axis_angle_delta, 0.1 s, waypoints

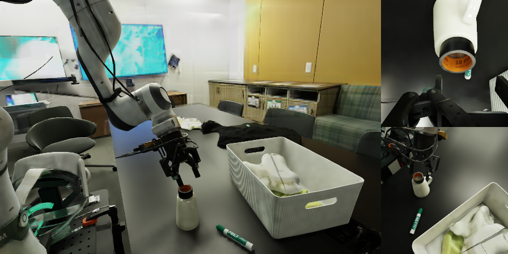R 456 72 156, 17 -52 -83, 94 35 -3, 70. Camera 278 -429 508, 34 89 -30, 93 -37 -6

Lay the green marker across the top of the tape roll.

position: 3.3 -5.6 0.0; rotation: 0.94 0.31 0.16 13.2; gripper: 7.0
